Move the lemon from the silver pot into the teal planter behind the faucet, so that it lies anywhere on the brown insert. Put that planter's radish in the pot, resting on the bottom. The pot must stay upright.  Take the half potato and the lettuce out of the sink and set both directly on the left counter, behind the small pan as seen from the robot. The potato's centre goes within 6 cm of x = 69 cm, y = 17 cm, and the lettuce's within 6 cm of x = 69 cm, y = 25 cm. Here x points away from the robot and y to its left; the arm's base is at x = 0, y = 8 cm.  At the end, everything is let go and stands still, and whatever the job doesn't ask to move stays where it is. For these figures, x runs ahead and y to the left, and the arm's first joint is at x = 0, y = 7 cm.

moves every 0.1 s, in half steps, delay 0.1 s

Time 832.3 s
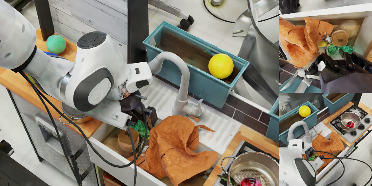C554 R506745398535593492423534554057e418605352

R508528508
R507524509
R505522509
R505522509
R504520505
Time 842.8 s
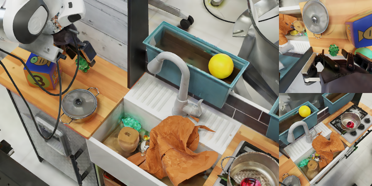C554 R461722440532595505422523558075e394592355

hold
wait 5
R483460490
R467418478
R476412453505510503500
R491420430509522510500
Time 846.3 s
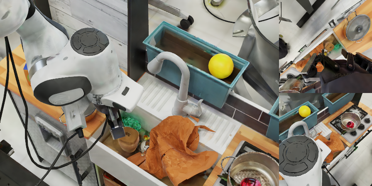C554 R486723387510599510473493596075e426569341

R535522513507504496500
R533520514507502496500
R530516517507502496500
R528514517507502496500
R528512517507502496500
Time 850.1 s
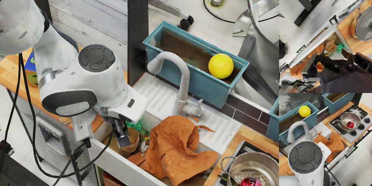C554 R490734387511599510473493596075e431579343

R524570527506502500500
R522556525506502500500
R519552524506502500500
R519548522
R516546520
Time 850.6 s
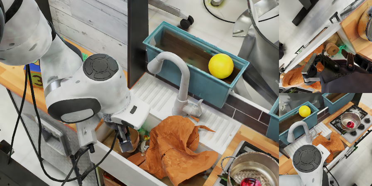C554 R491742389511599511474493596075e433587344

R516544518
R514544519
R513542517
R513542517
R513538515
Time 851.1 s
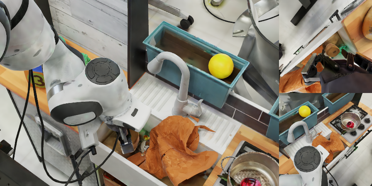C554 R492745390511599511473492596075e433590344

R513532515
R512528513
R512524513
R512522513
R510522512
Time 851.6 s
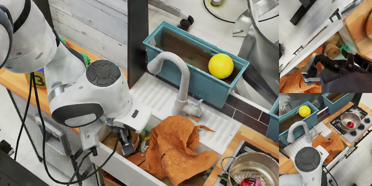C554 R492747390511599511473492596075e434593345

R509520510
R508516506
R505510503
R501502504
hold
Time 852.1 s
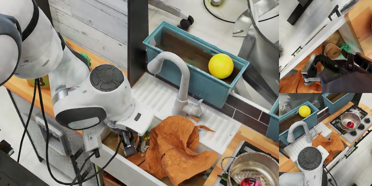C554 R494750391511599513475490596075e436596344

R496494501
R498496499
R497496497
R497496497
R497496497
R497496497
R497496497
R497496497
R497496497
R497496497
R497496497
R497496497
R497496497
R497496497
R499496496
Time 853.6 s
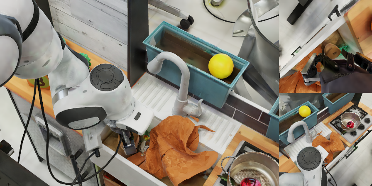C554 R493750392511598513474490596075e436596344

hold
hold
hold
hold
hold
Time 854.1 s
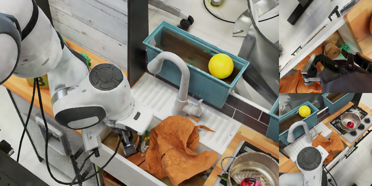C554 R493750391511599513474490596075e436595344

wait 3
R501502502500500500460
R501502502500500500460
R501502502500500500460
R500502500500502500460
R500504500500502500460
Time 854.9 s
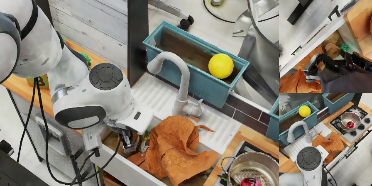C554 R493749392511599513474490596062e436595344

R500504500500502500460
R500504500500502500460
hold
hold
hold
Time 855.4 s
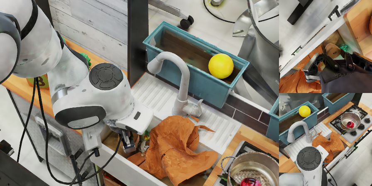C554 R493749392511599513474490596062e436595344

hold
R497462497
R494420493
R491378490
R487346489
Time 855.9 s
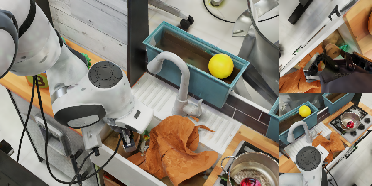C554 R494747391512598512474491596062e434592344

R478332489
R467330486
R454350513502498506490
R443372541504498505490
R439414565
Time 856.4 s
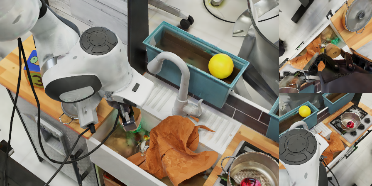C554 R495723393515598514475490596062e428573342

R442452576502498501490
R452478574
R463494577502498499490
R474498586
R482502590
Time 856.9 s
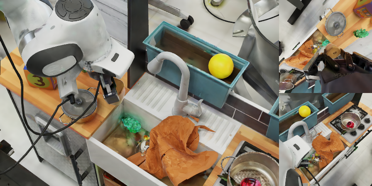C554 R483711408515597517475487596062e417567343

R485512596502498499490
R487522595
R488528591504498499490
R494526568
R501536549
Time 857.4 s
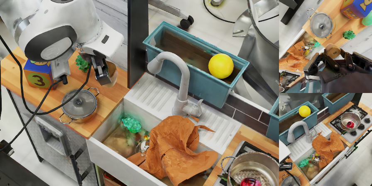C554 R478712423516597519475485596062e412573348

R507540533
R511542526
R509540524
R509534524
R509528524
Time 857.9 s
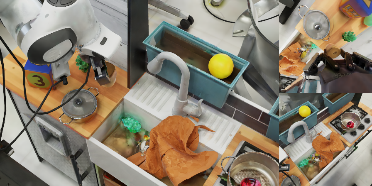C554 R477718426517597519475486596062e411580350

R508524523
R508522521
R508522521
R507520519
R507516517
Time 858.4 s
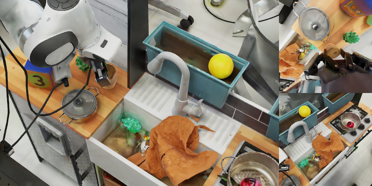C554 R477723428517597519475486596062e411584351

R506510515
R506506515
R506504513
R505504511
R502504508
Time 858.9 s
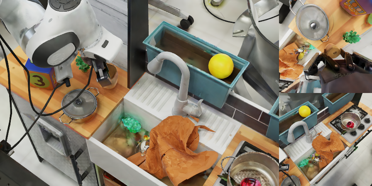C554 R478724429517597519474486596062e412586352

R499504504
R496502501
R496502499
R496500499
hold
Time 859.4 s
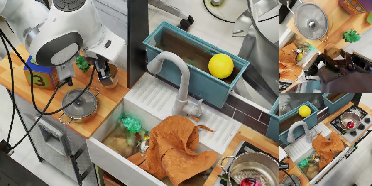C554 R478724430516597520475485596062e414587351

hold
hold
hold
R499498498499498498515
R499498498499498498515
R499498498499498498515
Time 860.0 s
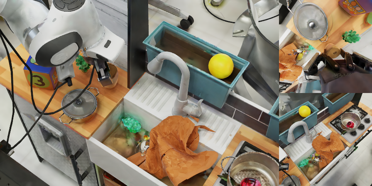C554 R478724430515597520474485595062e414587351

R499498498499498498509
hold
hold
hold
hold
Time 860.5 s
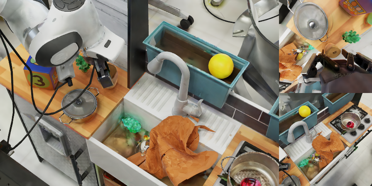C554 R478724430516597519473485595076e413587351

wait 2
R503498497
R497460488
R488422479
R471394462
R452376447
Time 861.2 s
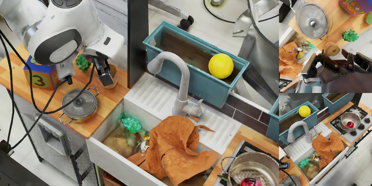C554 R479720430517597519473486595076e412583351

R433376430
R422384414
R417392403
R416398399
R437426422
